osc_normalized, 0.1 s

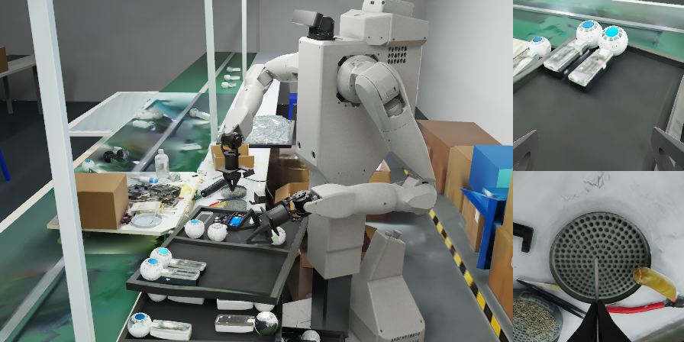R 318 -307 88, -1 0 -100, 86 50 -1, 2. L 455 241 163, 93 -2 -36, -3 -100 -1, 89. Camera 936 1632 907, -33 -88 -34, -94 35 0

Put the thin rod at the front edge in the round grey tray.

[-0.018, 0.010, -0.054, -0.002, 0.014, 0.017, 1.00, 0.000, 0.000, 0.000, 0.000, 0.000, 0.000, -0.99]
